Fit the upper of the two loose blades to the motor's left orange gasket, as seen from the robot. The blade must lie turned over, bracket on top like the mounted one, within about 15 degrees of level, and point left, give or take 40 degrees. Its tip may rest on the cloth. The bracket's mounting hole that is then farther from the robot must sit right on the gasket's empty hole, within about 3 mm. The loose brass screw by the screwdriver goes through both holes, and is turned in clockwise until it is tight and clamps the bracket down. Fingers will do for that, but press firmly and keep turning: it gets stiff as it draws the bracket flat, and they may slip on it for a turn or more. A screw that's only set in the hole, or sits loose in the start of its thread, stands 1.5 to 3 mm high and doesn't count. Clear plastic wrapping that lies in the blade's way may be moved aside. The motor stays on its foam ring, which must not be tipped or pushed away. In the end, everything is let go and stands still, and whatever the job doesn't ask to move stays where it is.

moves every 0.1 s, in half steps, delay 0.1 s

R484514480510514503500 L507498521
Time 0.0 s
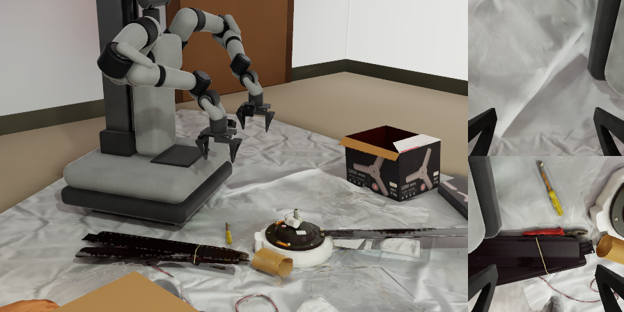C520 R489655663502600499594498465089e418568630 L520656751499600500405499532089e486567819

R468528463518528508500 L513498542
R453542445522534513490 L519496559
R451544445522534515491 L520496563
R455540446522534513491 L518496562e465458510
R456538448521534512500e480482505 L520494561e467460508
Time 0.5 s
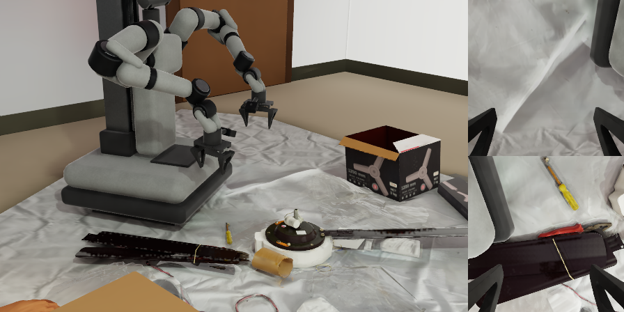C520 R482661653497598517582513444078e413566629 L524655760498600500406499533089e481562823

R454540448521536512492e485486505 L523490558501500497500
R460534446520536510495 L525490557
R467532448522534507492 L520494561
R457538450523534511495 L522496562
R452540454524534513492 L519496559
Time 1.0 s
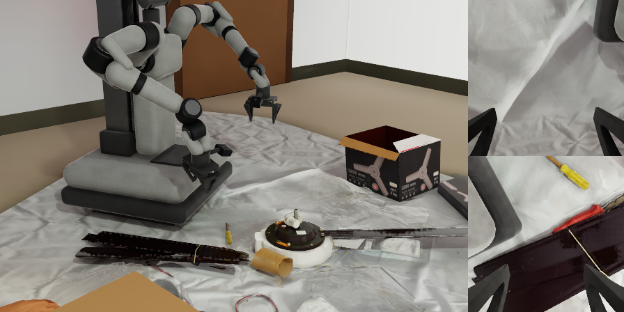C520 R474669641497594534563528428066e410565630 L528653771500600499406500534089e475556824

R454536455523534511495 L515496560
R456536454523534511491 L515496560
R454538455523534511494 L515494560
R454540459523534511490 L515496560
R454542466525532510493 L513496561501498502500
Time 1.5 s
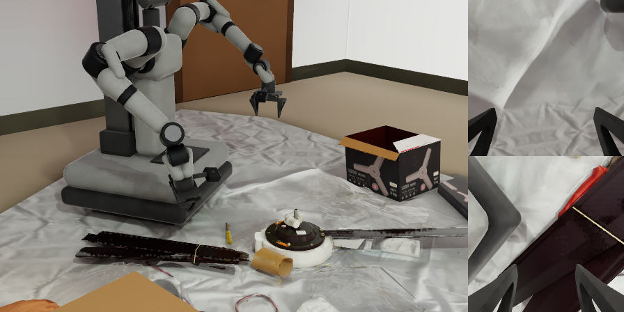C520 R463678627503585553533549420049e410570629 L535651785501600500406501535089e470553826

R455544469525532510495 L511498560
R454546472525532510500 L511498560
R450548478524532508500 L510498558
R448550480522532509500 L511498555501498502500
R463536492515520507500 L503500539
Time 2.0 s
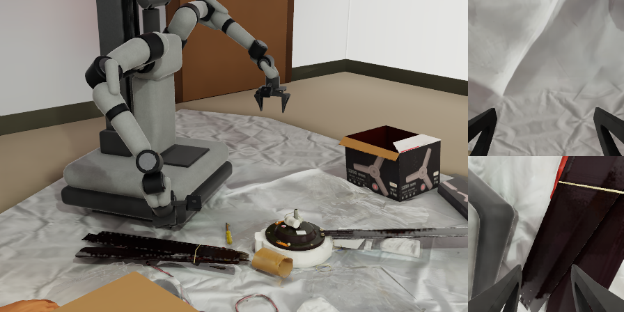C520 R451689618514574566506566425045e411579628 L539649797502600499406502535089e468551826

R465536498515518505494 L503502537
R463542498518524504494 L504500541
R456542495515522505500 L507500542
R453546506515520505500 L499502526
R471542508516518503500 L493504509
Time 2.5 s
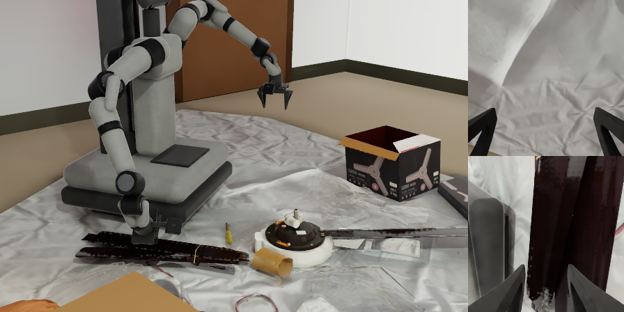C520 R442698617522567571490574434038e412590628 L542649804502600500406502535089e467550827

R474540505514516504500 L492504507
R476532509510512503500 L492504507
R486528515505506502500 L492504507
R497522516 L492504507
R503520514 L494502506
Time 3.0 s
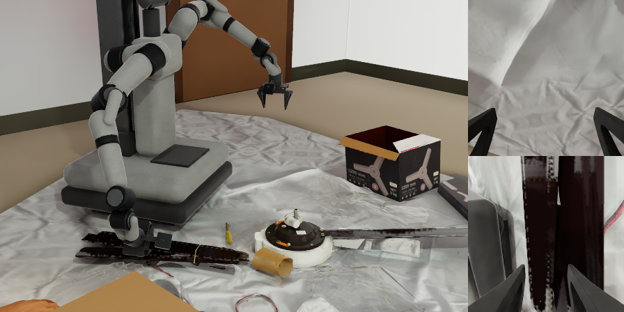C520 R439705618527562573484578440038e413598630 L541649804501600499406501535089e467551827

R501518510 L498502505
R494516508
R492514507501502502500
R494514506
R496514506
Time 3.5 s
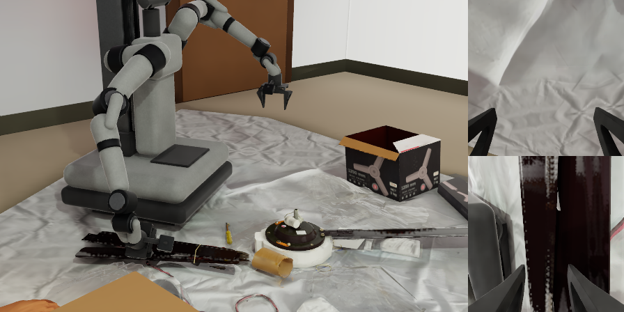C520 R440708620528562573483579440038e413600630 L541649804501600500406501534089e467550827

R496514506
R495510504
R494508502
R494504502
R494504502
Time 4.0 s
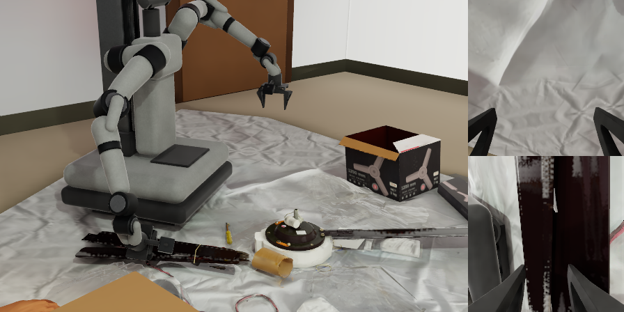C520 R440709621528562573483578440038e413602631 L541649804501600500406501534089e467550827

R492504501
R494502502
R494502502
hold
hold
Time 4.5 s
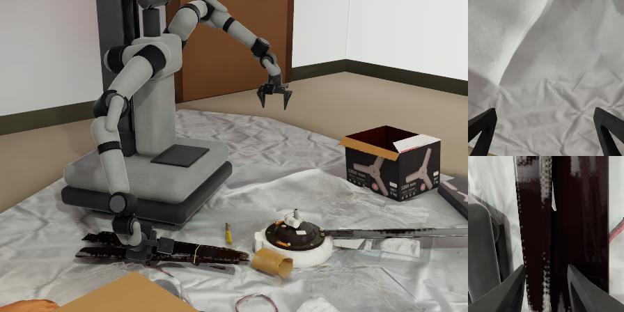C520 R439710621528562573483578440038e413602631 L541649804501600500406501534089e467550827

R502508512501500497487
R509514524501500496487
R506512521499500498494
R508510523
R508512516
R508510516
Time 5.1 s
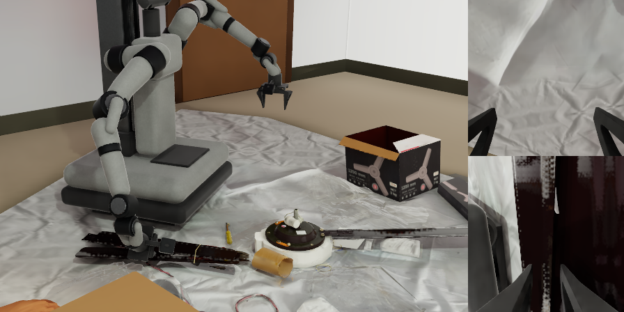C520 R440712624529562573484578440025e413603631 L541649804501600500406501534089e467550827

R506508517
R509508518
R509508518
R505506515
R505506513
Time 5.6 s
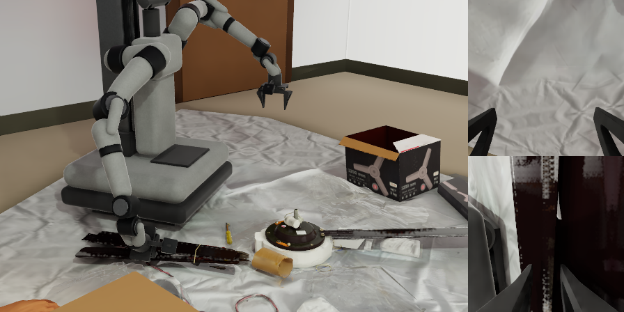C520 R441714627529562573484578440025e413603631 L541649804501600500406501534089e467550827

R505506513
R508506516
R508506516
R507504513502500499475
R503502508502500499475
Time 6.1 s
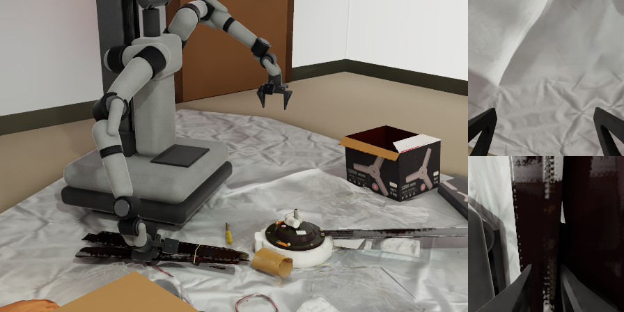C520 R442715629529562573484578440012e413604631 L541649804501600500406501534089e467550827

R502502506502502499489
R502502506
R502502506
R501502504
R501502504
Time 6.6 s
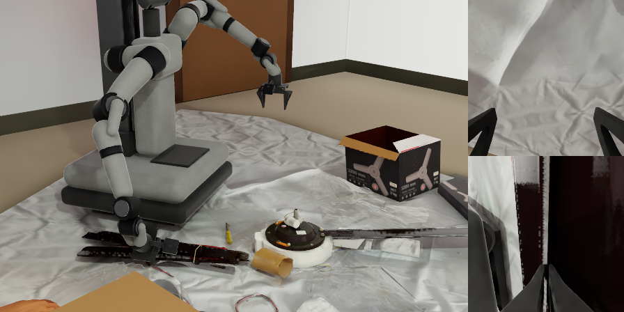C520 R442715629529562573484578440004e413604631 L541649804501600500406501534089e467550827

R501500504
hold
hold
hold
hold
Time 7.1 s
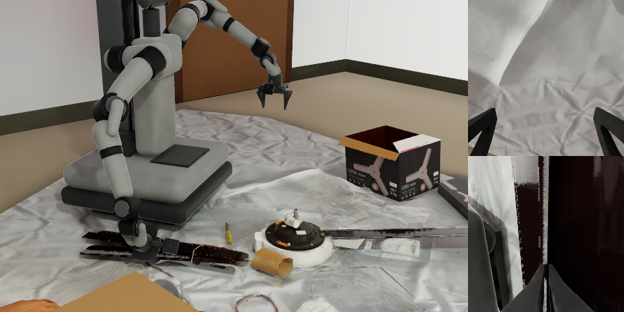C520 R442715629530561573484579440004e412603631 L541649804501600500406501534089e467550827

R497482492
R495464485
R493446475
R494434460
R494420460494498500500
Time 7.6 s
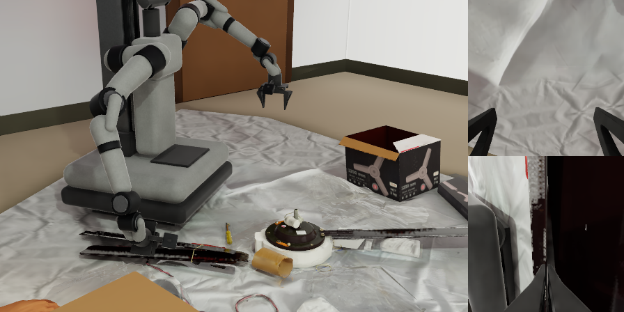C520 R441708629529561574484579441002e410595630 L541649804501600500406501534089e467550827

R495412468494498500500
R503396480485492499500
R510384486476486498499
R541394496472480493499
R561412497469478490499
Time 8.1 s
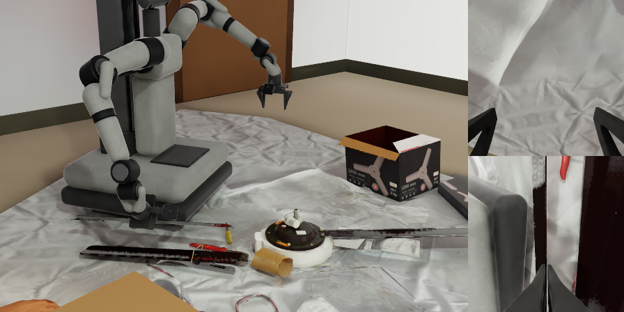C520 R443685628523570568492571430002e406574629 L541649804501600500406501534089e467550827

R567436508473478490499
R559450515478480493499
R545464507481482494499
R549464506481482494499
R556464508479482495499
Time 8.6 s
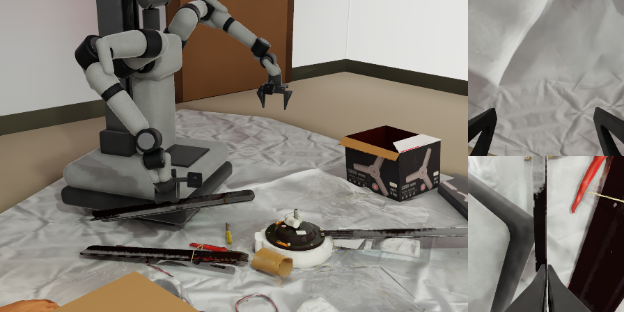C520 R458675633517580557510556418002e405563630 L541649804501600500406501534089e467550827

R558464509480482492499
R565464511481480490499
R564466513480480492499
R562468514482482492499
R564468518482482492499
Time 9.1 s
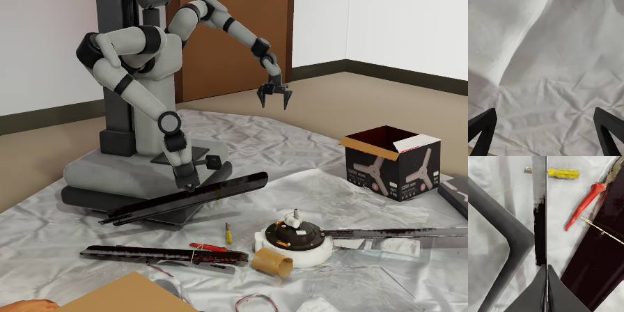C520 R472668638515587546527541413002e406562630 L541649804501600500406501534089e467550827

R562472520480480492499
R562474525482480492499
R563474528481480490499
R561478529480480490499
R561478534482482492499
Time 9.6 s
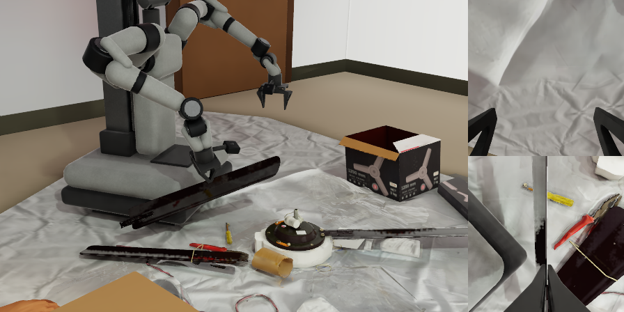C520 R484664644513593535542527413002e410565629 L541649804501600500406501534089e467550827

R562480537484482491499
R561482540482480492499
R560482544481480490499
R560484549483480489499
R556488550484480491499
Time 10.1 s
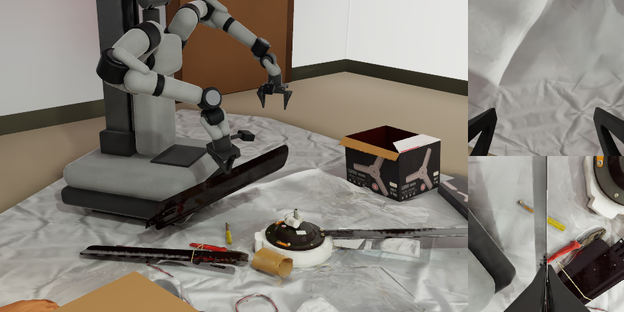C520 R498661657515596523558510419002e420573628 L541649804501600500406501534089e467550827

R554490551484482491499
R536492536489488493499
R536494536489488493499
R539496539485486493499
R550496557486482490499
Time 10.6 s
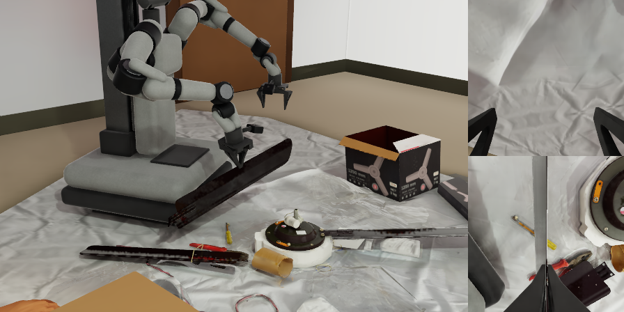C520 R508661668518597515568498427002e431581630 L541649804501600500406501534089e467550827

R535494538491488493499
R535496532489490493499
R537502538483488495499
R547500560485484493499
R535494545493488492499
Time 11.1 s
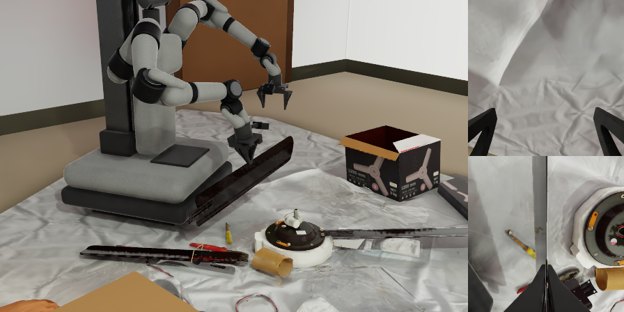C520 R516663682521597509577489437002e443587635 L541649804501600500406501534089e467550827

R534496535491492493499
R536502536485490493499
R543504561486484490499e564504543
R533496544493488492499e545492531
R536494536491492493499
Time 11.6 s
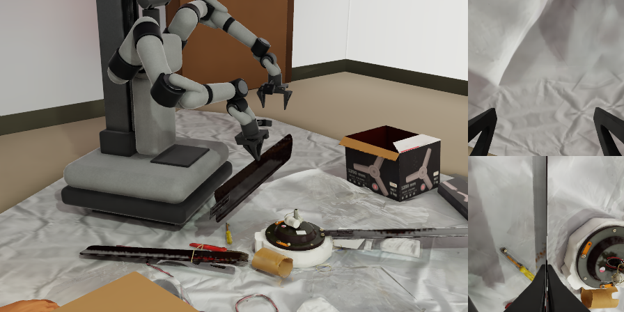C520 R522665694525597504582480447002e455592643 L541649804501600500406501534089e467550827

R541500543488490491499
R542506564487486492499
R528500543492490494499
R532498537490492491499
R538506540488490490499e540492547
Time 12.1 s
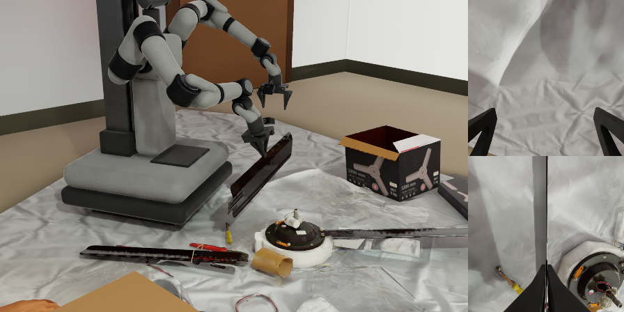C520 R529666705530595499585473455002e465594653 L541649804501600500406501534089e467550827

R538512559486486490499e547492562
R529500545493490492499
R533498545494490489499
R538510546490490489499
R536518559488488490499
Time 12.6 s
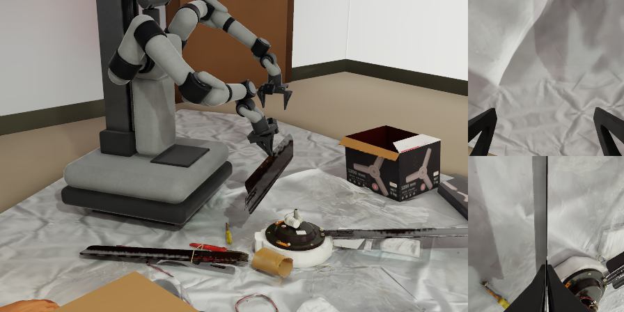C520 R535670716535593494587465465002e472594663 L541649804501600500406501534089e467550827

R526506550495492493499
R523510547495492493499
R527522546492492490499
R526530556492490488499
R516516550497492492499e514504550
